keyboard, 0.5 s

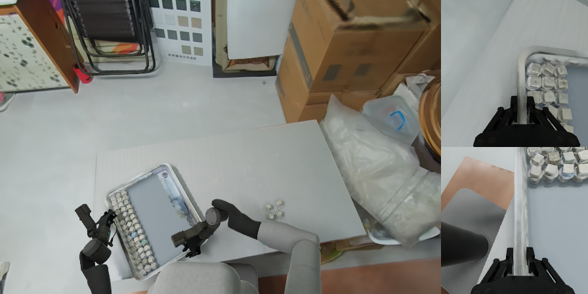R -145 1176 162, -52 76 -40, -51 10 85, 19. L -504 1166 329, -24 65 72, 83 -25 50, 13. Camera 1221, 0 87 50, 100 0 0

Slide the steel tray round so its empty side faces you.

R> d6 w6 e8 x19 L> d32 w51 e7 x13
